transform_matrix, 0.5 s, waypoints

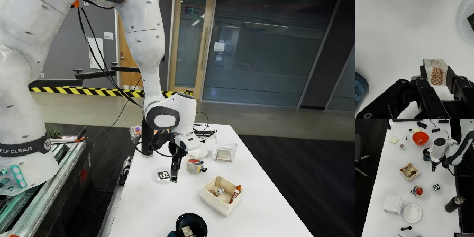R 482 43 118, -2 -1 -100, 33 94 -2, 30. Camera 348 -519 615, 19 90 -38, 98 -16 10
matrix: -0.944 0.330 -0.017 0.482 0.330 0.944 -0.013 0.043 0.012 -0.018 -1.000 0.118; gripper: 0.030

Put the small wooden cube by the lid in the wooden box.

matrix: -0.623 0.782 -0.007 0.683 0.782 0.623 0.001 0.020 0.005 -0.004 -1.000 0.132; gripper: 0.000
